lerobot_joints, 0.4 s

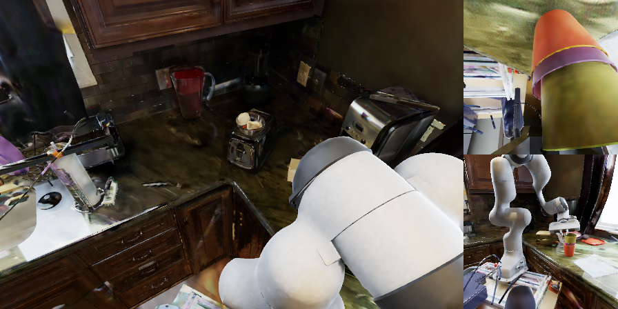R joints 8 -8 -49 -150 -48 98 27, 144 -295 140, -80 -22 -56, 20 -97 10, 3. Camera -190 21 846, 64 30 -70, 43 -90 1
{"j1.pos": 8.5, "j2.pos": -8.2, "j3.pos": -48.9, "j4.pos": -150.3, "j5.pos": -48.3, "j6.pos": 97.5, "j7.pos": 26.8, "grip.pos": 4}

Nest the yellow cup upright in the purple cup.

{"j1.pos": 8.8, "j2.pos": -3.1, "j3.pos": -49.4, "j4.pos": -150.4, "j5.pos": -45.8, "j6.pos": 101.6, "j7.pos": 27.6, "grip.pos": 0}
